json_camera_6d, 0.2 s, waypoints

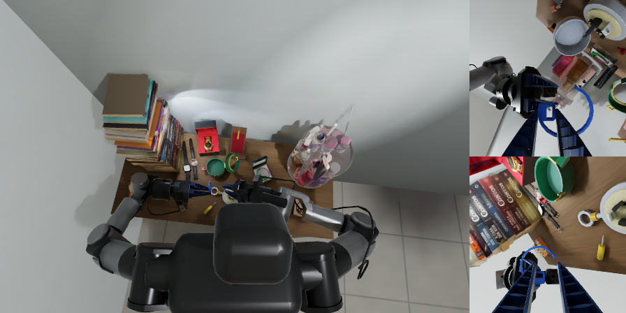R -39 142 1081, -77 -13 63, 31 77 55, 26. L -116 148 1073, 99 10 12, -5 -51 86, 20. Camera 1239, 1 -32 -95
{"right": {"position": [-0.039, 0.142, 1.081], "rotation": [0.557, -0.619, 0.553, 0.315, 0.774, 0.549], "gripper": 0.026}, "left": {"position": [-0.116, 0.148, 1.073], "rotation": [-0.144, 0.852, 0.504, -0.049, -0.515, 0.856], "gripper": 0.020}}

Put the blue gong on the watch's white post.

{"right": {"position": [0.015, 0.138, 1.100], "rotation": [0.494, -0.811, 0.314, 0.552, 0.572, 0.607], "gripper": 0.026}, "left": {"position": [-0.108, 0.150, 1.084], "rotation": [-0.270, 0.666, 0.695, -0.084, -0.735, 0.672], "gripper": 0.009}}
